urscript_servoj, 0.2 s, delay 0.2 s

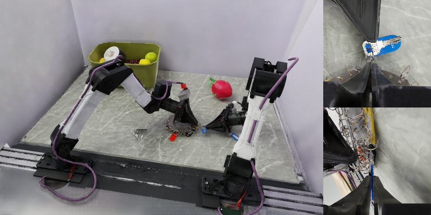R joints -15 113 50 -28 -63 2, 283 -222 33, 21 86 -45, -15 -43 -89, 3. L joints -44 135 74 45 57 10, 287 -162 47, -21 -97 -15, -98 20 6, 2. Camera -452 -143 705, 77 14 -62, 17 -98 0
servoj([-0.2582, 1.9649, 0.8813, -0.4908, -1.1022, 0.0393]) # right
rq_move(245) # right
servoj([-0.7629, 2.3640, 1.2866, 0.7843, 0.9980, 0.1816]) # left
rq_move(249) # left

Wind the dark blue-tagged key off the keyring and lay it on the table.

servoj([-0.2597, 1.9555, 0.8526, -0.4786, -1.0959, 0.0326]) # right
rq_move(255) # right
servoj([-0.7575, 2.3565, 1.3094, 0.7566, 1.0037, 0.1886]) # left
rq_move(255) # left
